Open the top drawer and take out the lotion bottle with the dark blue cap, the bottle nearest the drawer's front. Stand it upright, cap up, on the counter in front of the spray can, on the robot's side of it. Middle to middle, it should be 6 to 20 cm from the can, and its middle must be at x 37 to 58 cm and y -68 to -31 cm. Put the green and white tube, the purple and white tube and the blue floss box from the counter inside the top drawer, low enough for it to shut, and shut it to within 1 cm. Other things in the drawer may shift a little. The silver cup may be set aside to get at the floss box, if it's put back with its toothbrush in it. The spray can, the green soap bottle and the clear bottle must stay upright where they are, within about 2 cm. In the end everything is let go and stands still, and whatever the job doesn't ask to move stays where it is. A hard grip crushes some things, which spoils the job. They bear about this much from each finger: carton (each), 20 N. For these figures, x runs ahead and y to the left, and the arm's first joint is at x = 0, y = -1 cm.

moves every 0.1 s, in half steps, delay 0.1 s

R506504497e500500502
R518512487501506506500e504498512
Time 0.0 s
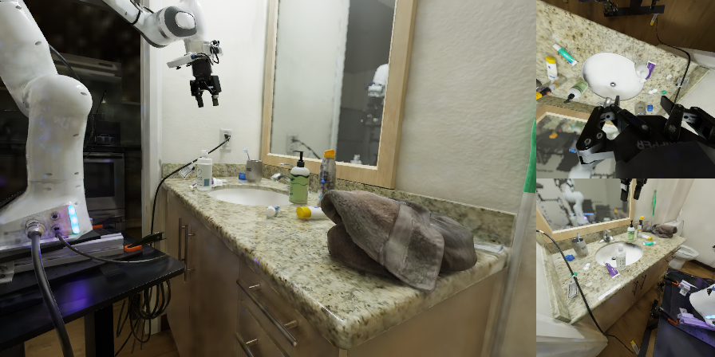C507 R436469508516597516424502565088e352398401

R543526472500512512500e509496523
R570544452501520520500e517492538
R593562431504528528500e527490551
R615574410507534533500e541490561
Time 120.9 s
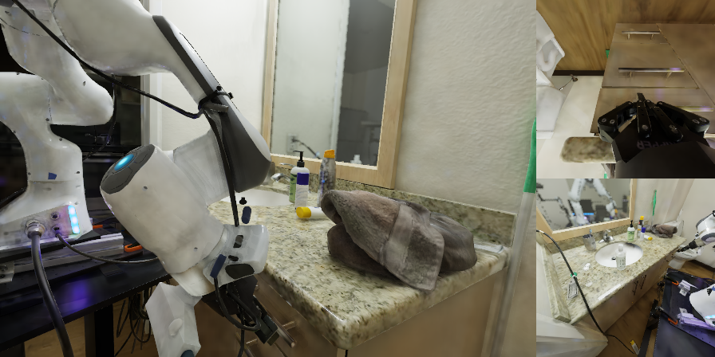C507 R502575349549582531447499585001e407434363

R493488495
R473488483
R446466473502498500527
R416444463500498500527
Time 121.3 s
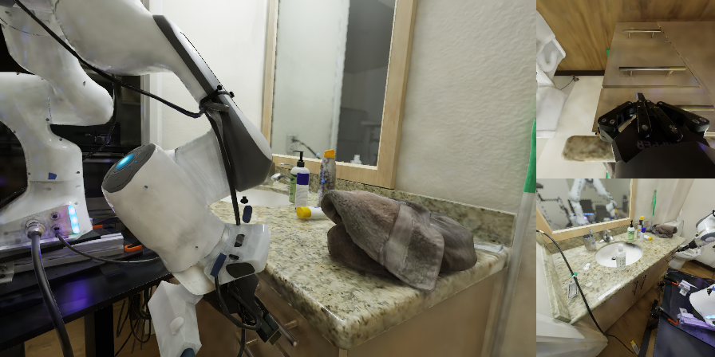C507 R502575349550581531449499586002e406433363

R395408472500496500524
R377380489500496502514
R392402507501494504500
R393392529499494506500
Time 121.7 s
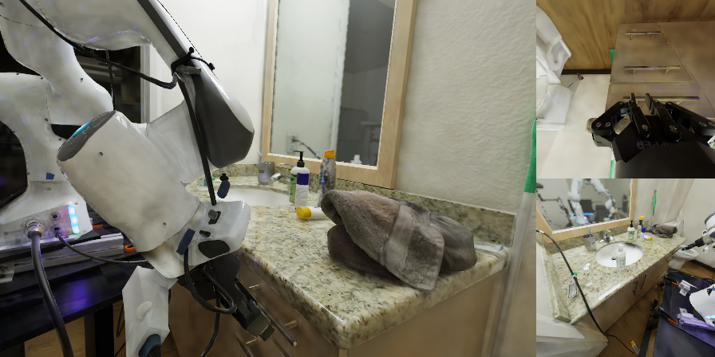C507 R496564343552580530450500586028e400426366

R391388547499494508500
R390376566499496508500
R402404554499498508500
R399400558499500510500
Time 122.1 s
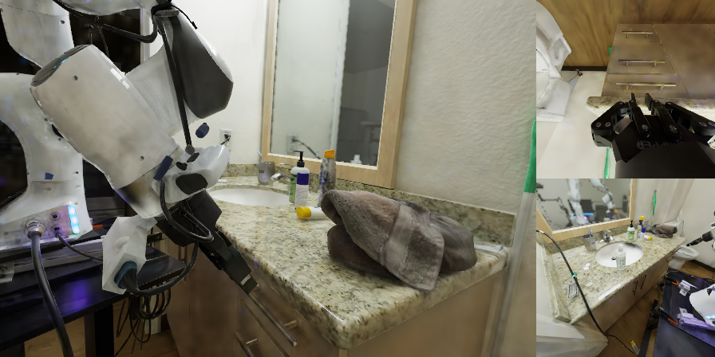C507 R489548347551580531447501585028e392413377

R396398567500500512500
R394388577500502512500
R405414559497502510500
R402410564495502511500
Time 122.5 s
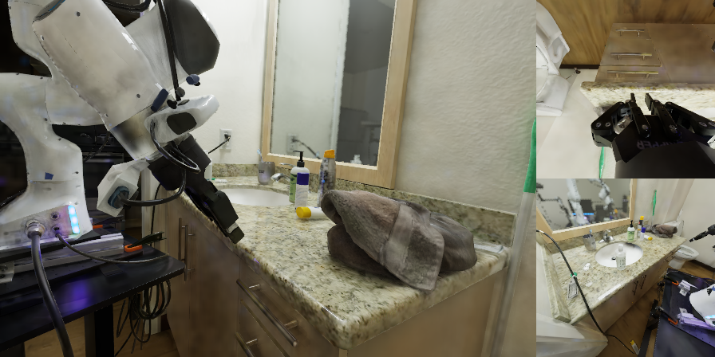C507 R483532355550581531447500585028e384403393

R398404568496502513500
R396392577498502512500
R392380581496502513500
R403416560494502513500
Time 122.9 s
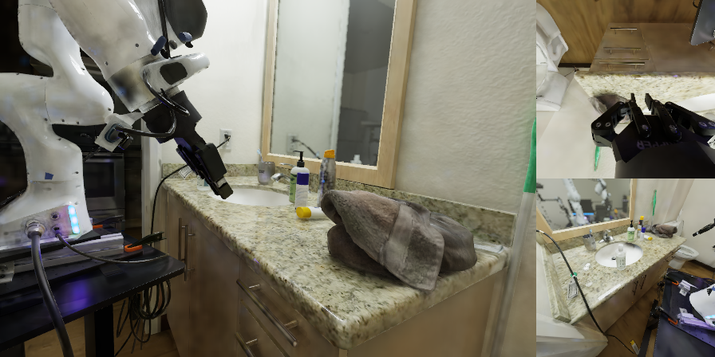C507 R477517364549582531447499585028e375398412

R399416558492502513500
R397416561492502515500
R394402567494502515500
R393390571494504515500
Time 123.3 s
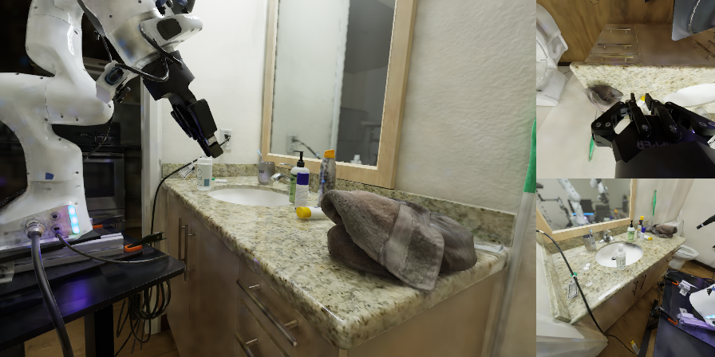C507 R470501374546583530446500584028e364398433

R406422551494504513500
R421462529493504511500
R437500509495504509500
R447520497499504510500
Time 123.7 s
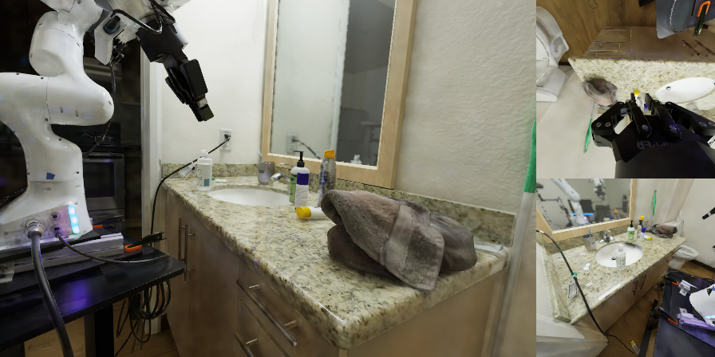C507 R464486382545585527446502584028e354403448

R454526490501504510500
R458524490501504510500
R467516492501502506500
R479508497
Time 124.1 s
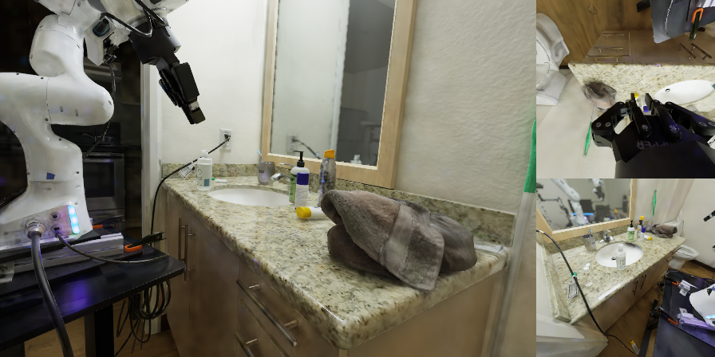C507 R460489382543586527447500585028e352405450

R490502499
R496498503
R498496502
hold
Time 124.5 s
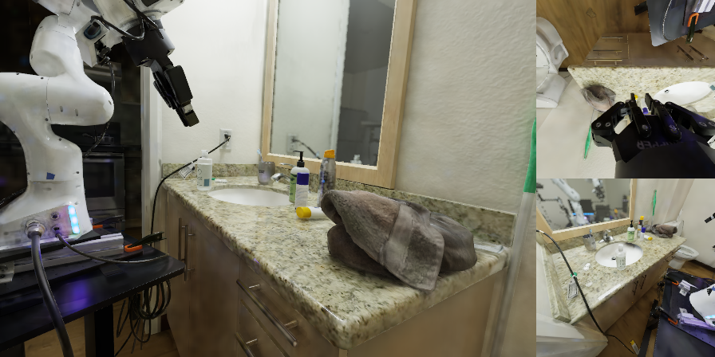C507 R457489381542587527448499585028e352405451

hold
hold
hold
hold
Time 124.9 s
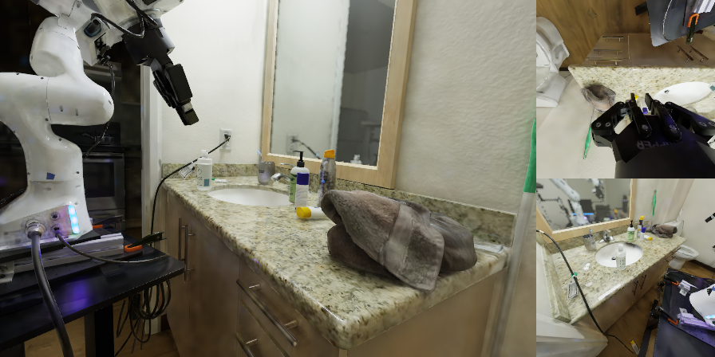C507 R457489381542587526448500585028e351405451

hold
R506500501e503496492
R517494510502498502500e502492482
R534488524503494504500e499484466
R556478539505488505500e503476445
R580466552505484507500e509466422
R602460565505480509500e520458398
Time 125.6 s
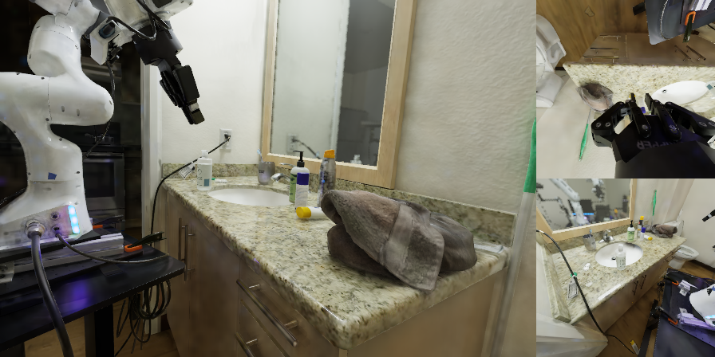C507 R460488386540587528445498583028e350404449

R622460580506478513500e538454380
R638464594506476513500e558454367
R655468612504476516500e584458361
R665476631504476516500e610466364
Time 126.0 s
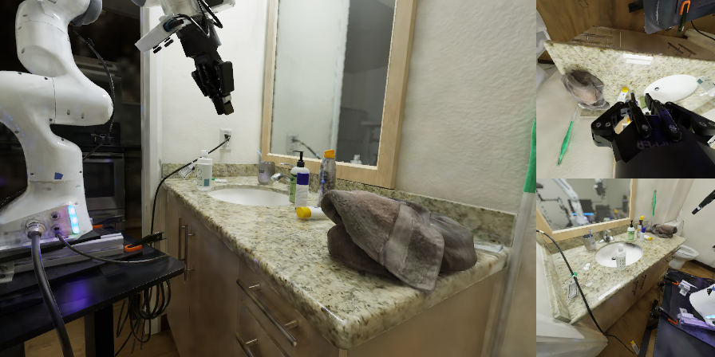C507 R473481401531590532436494577028e351400437

R672486652502476516500e636476376
R676498676498476516500e659490395
R673512698496478515500e679504421
R666526723494478513500e693520451
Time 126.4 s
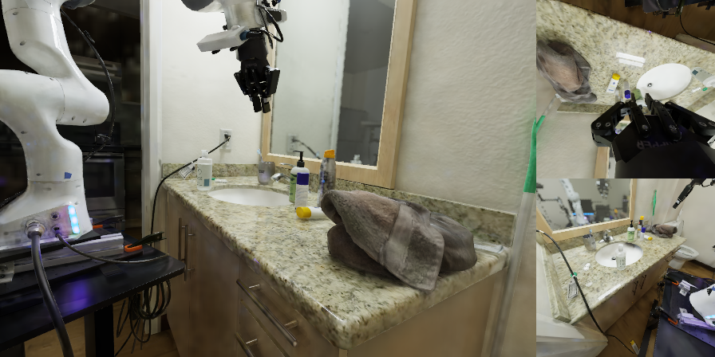C507 R492477425519592534428490569028e363397423

R627526662497486508500e653522471
R619536677495486507500e655536497
R609544703493488505500e657548523
R600556755488486502500e661564555
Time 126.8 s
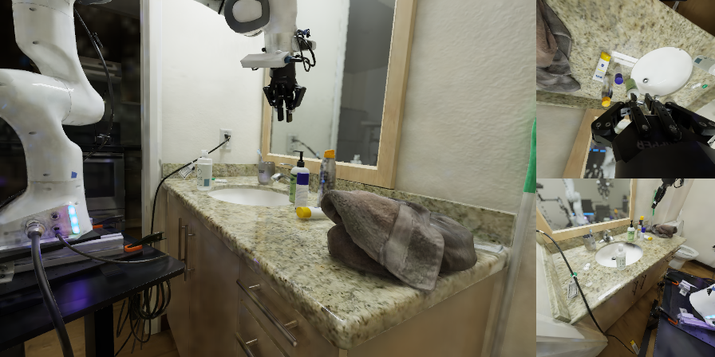C507 R507480454511594531423489562028e382399420

R578550703490490501500e628556553
R564564719490490499500e623568574
R551572727488490498500e614578593
R534582760487490494500e607592617
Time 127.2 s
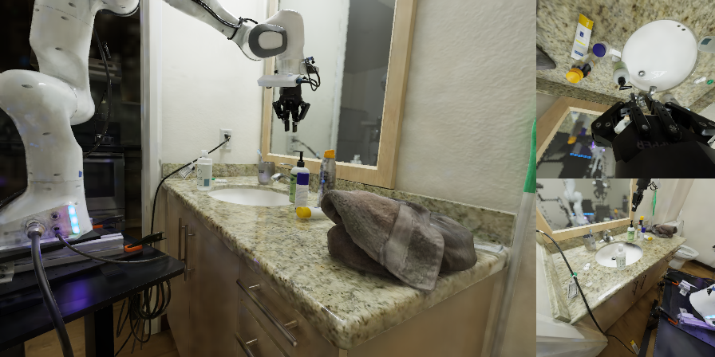C507 R513487488508596526419492558028e397405427

R526568704491492493500e584578595
R509576713491492493500e569584606
R496578706491492491500e556590611
R480582721490492487500e543598621
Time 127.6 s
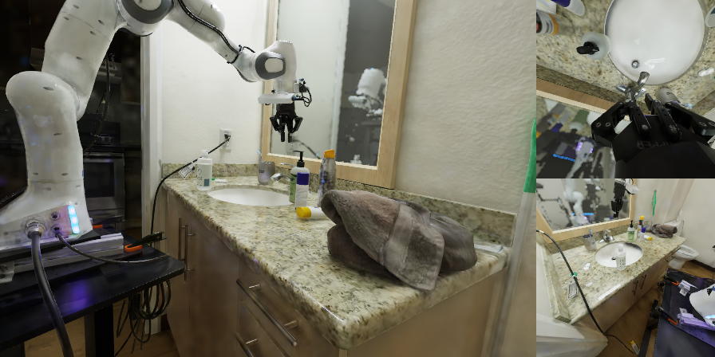C507 R511496521510597520416497554028e406414441

R461586727492490487500e529600625
R452584708494492487500e518598617
R459576673496492486500e512590599
R475560629496494488500e509576578
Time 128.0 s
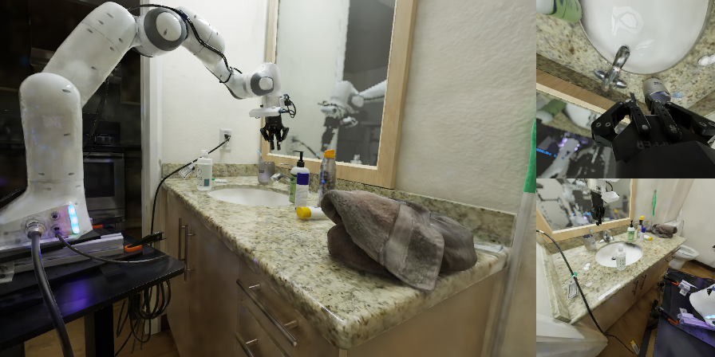C507 R501505552514598516413505549028e408424456

R496544585499498492500e509560553
R512530547e513544533
R521522521
R521518509
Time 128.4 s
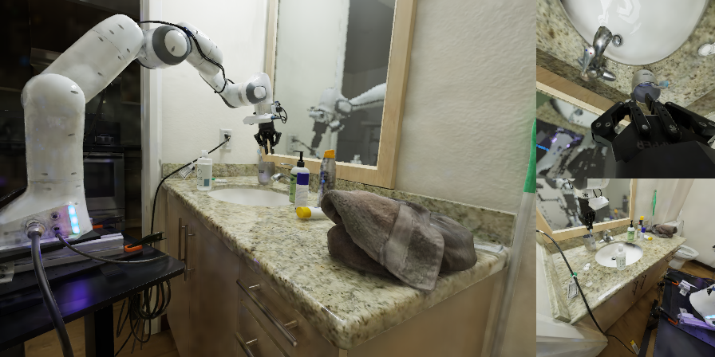C507 R496510565518597515412509548028e408430464

R519518507
R513520508
R511522509
R511520507
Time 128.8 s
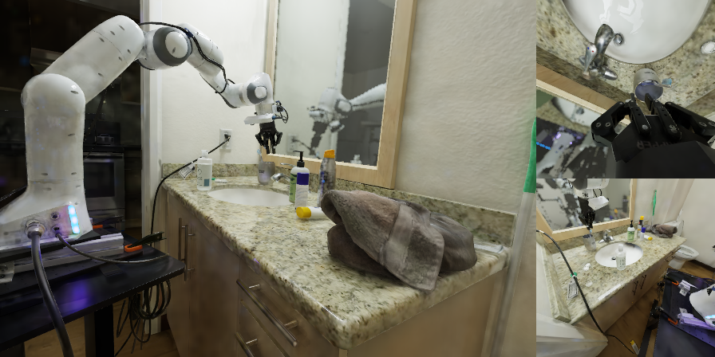C507 R497510565518597515413509548028e408431464

R509514505
R506506503
hold
R500496500
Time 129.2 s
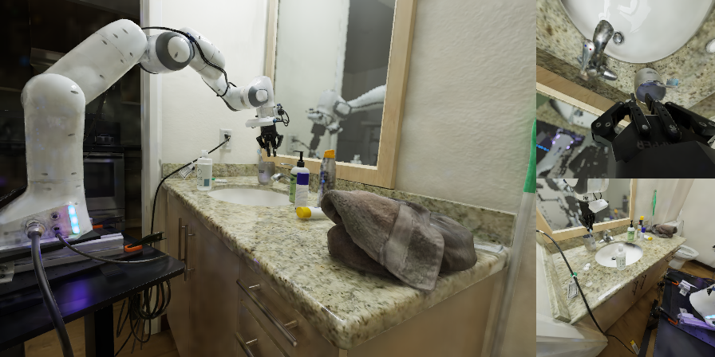C507 R498513566518597515413509548028e409433465

R498496498
R498496498
R497498496
R497498496
R497500496
R497500496
R497500496
R495500497
R500514498
R504530501
R511552505
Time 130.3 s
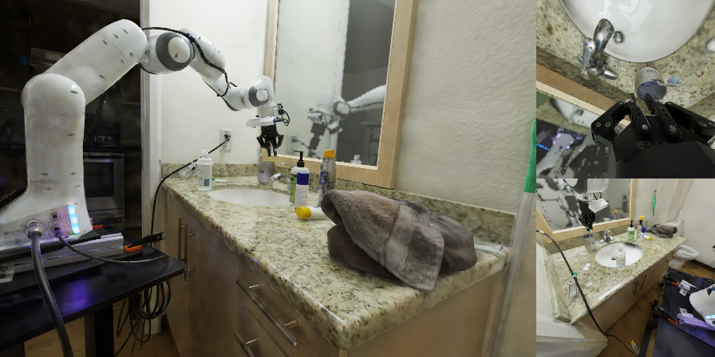C507 R499513566518597515413509548028e410434466

R513568508
R516568512
R516558514
R516544516
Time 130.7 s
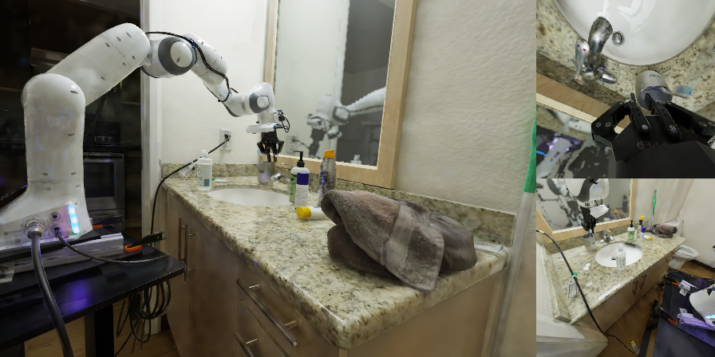C507 R499521566517598514413508548028e411436467

R516526514
R514512514
R514506512
R512504513
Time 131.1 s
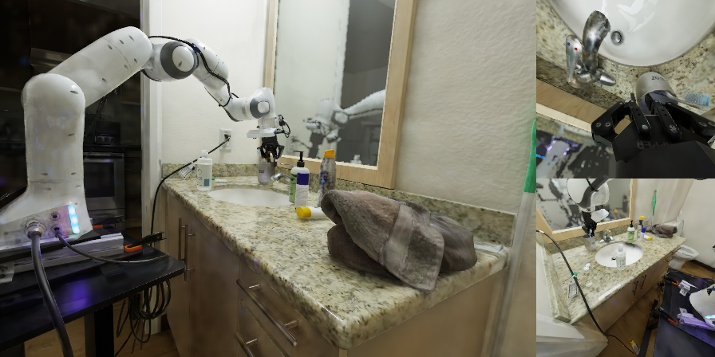C507 R500525566517598514413508548028e412439467

R512504513502498498472
R510506511502498498472
R507506507502498498475
R505504505502498498486
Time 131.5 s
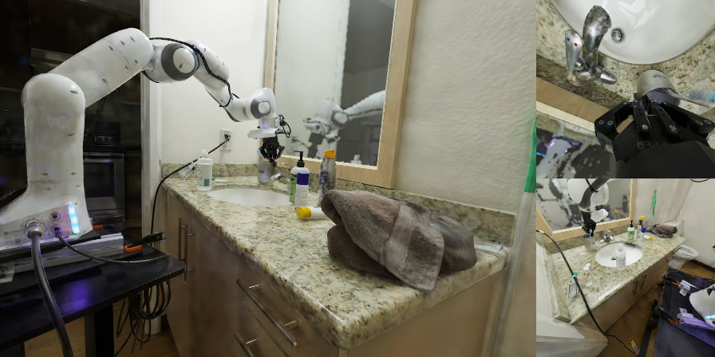C507 R501525567518597515413509548010e412440468

R500502502500498500495
R500502500500500500495
R498504500500500500495
R498504498
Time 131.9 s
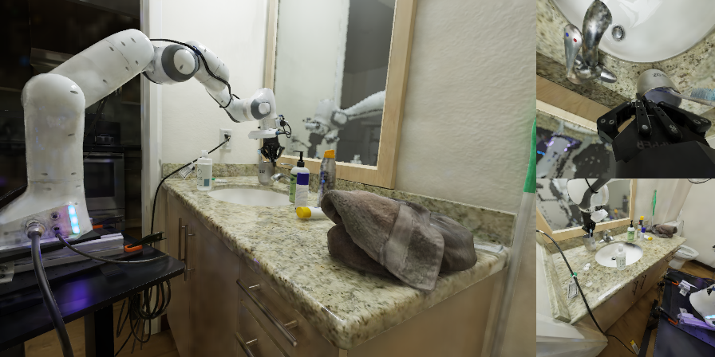C507 R502525568518597516412509547005e413440468

R498494498
R498484498
R498474498
R498464498
R498464498
R495468497
R493474493
R491478493
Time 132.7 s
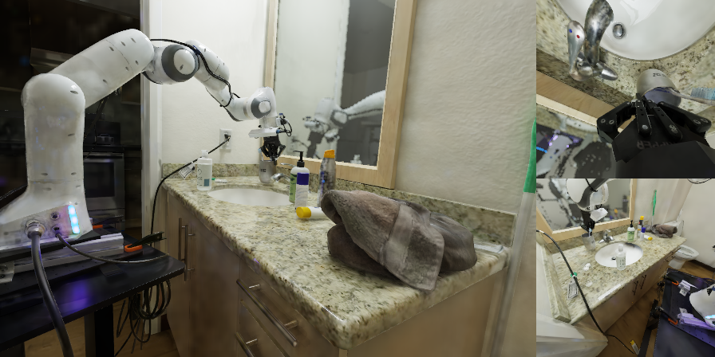C507 R503523569519597517413509548005e413440468

R491480491
R491480491
R491480493
R491482493
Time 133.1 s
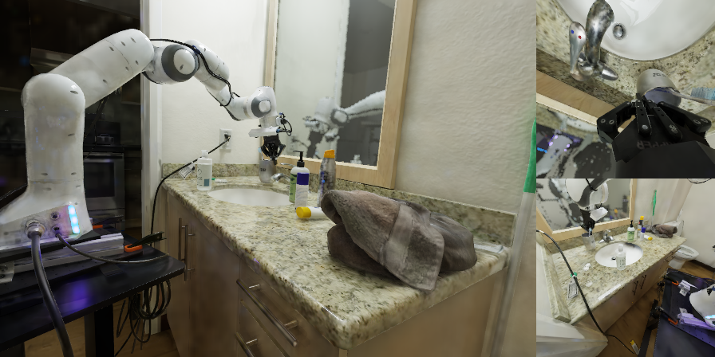C507 R502522568519597516413509548005e413440468

R491488495
R494494497
R494502499
R494506499
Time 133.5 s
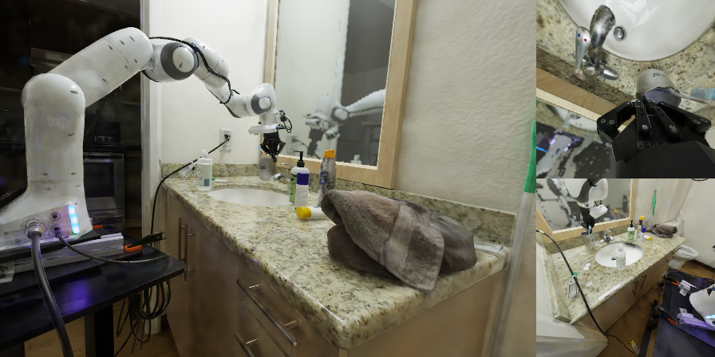C507 R502520568519597515413509548005e412439468

R496506499
R496506499
hold
hold
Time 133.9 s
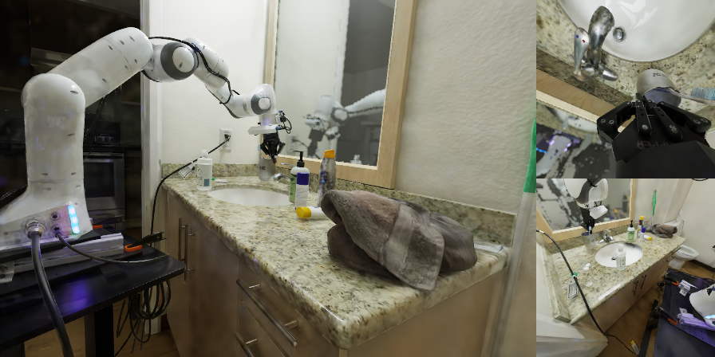C507 R501521567518597515412509547005e412439468

hold
R500496502
R502496502
hold
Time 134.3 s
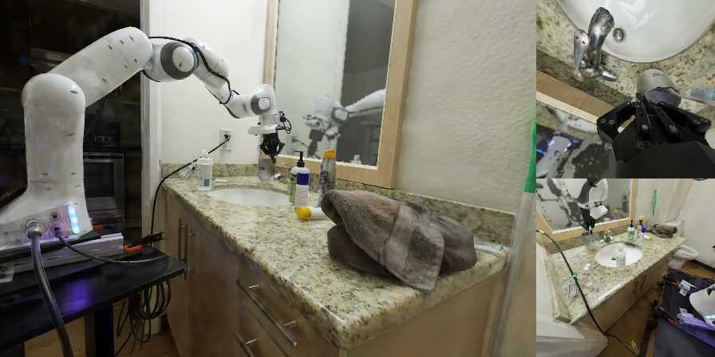C507 R501521567518597515412509547005e412439468

hold
hold
hold
hold
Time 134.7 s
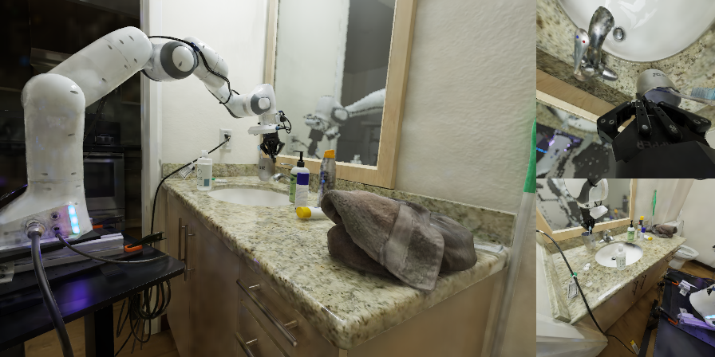C507 R501520567518597515412509547005e412439468

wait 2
R489500512
R477502521
R455502539
R438502551
R447502544
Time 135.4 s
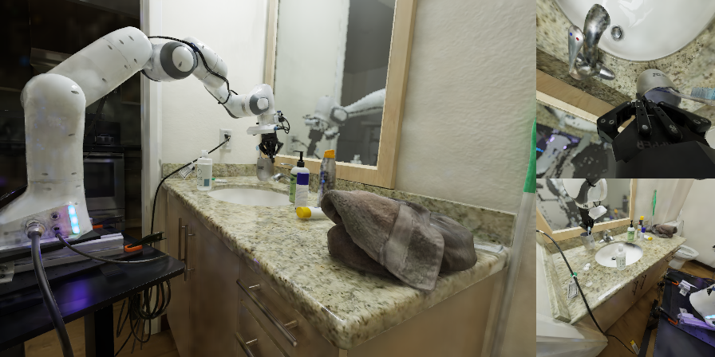C507 R498520570518597516412509547005e411439468

R451502541
R462504531
R467504527
R471510524
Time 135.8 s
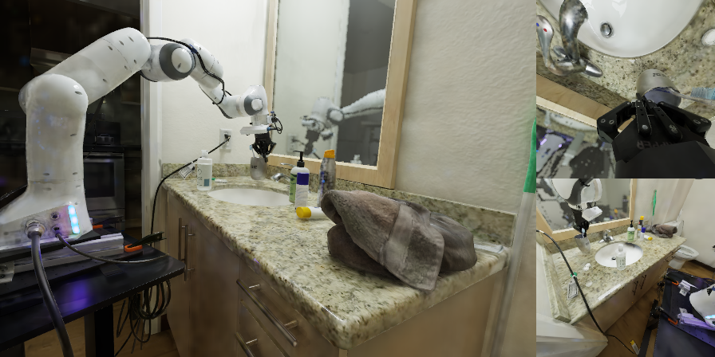C507 R491521576517597516412508546005e408439471

R477512521
R482514517
R488516514
R494514513
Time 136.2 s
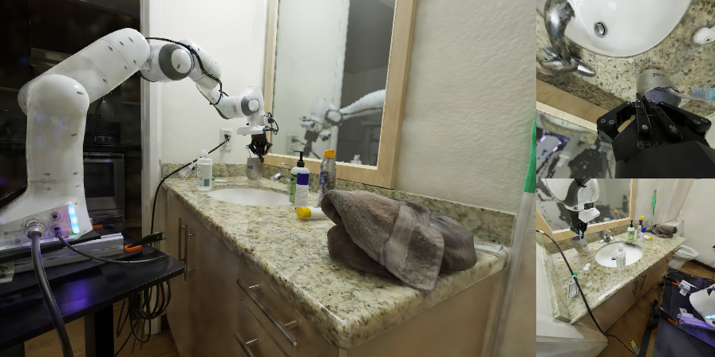C507 R486522579517597517412507546005e407439472

R497518510
R501520510
R503522508497504496495
R505520507497504496495
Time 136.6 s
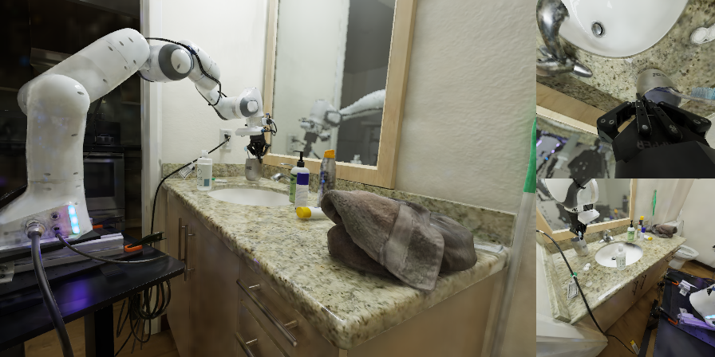C507 R485523580516597516412507546005e406439472

R507516507497504496495
R507514509497504494495
R507512509499504494495
R507510509499502494495
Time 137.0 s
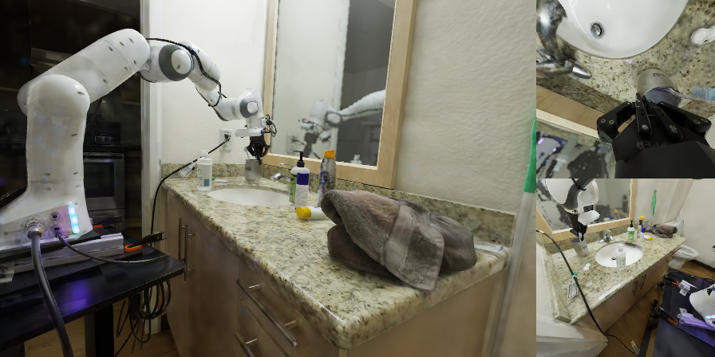C507 R484524580516597516412507547005e406439472

R509510507497502494495
R509510505
R509506505
R507504505
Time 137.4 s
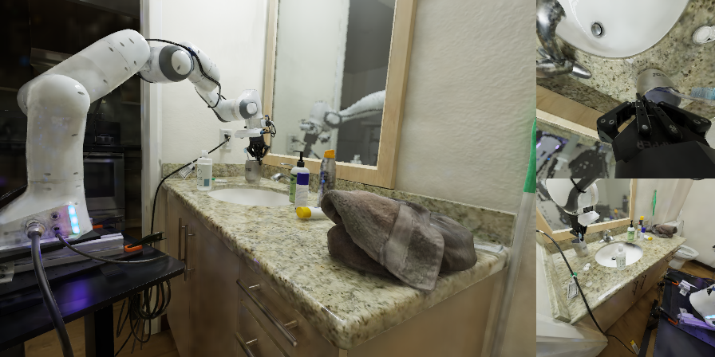C507 R484525580518597516412508547005e406439473

R507504505
R506504503
R504504501
R502504498
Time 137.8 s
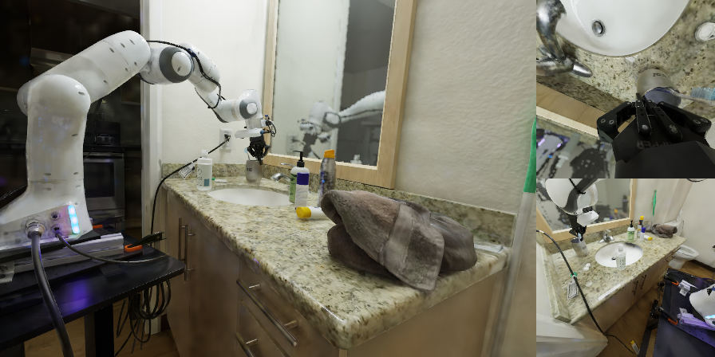C507 R485525581519597516412509547005e406440473

R499504496
R497504494
R497504494
R497504494
